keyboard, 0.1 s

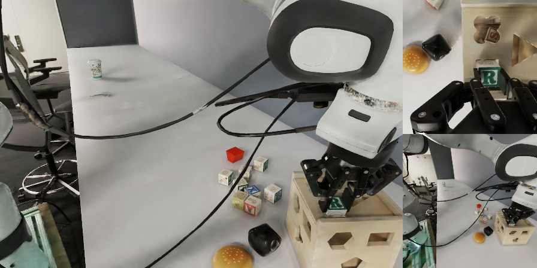R 205 308 349, 0 98 19, 100 0 -1, 30. Camera 458, -2 45 90, 100 4 0

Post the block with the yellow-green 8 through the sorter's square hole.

> x30
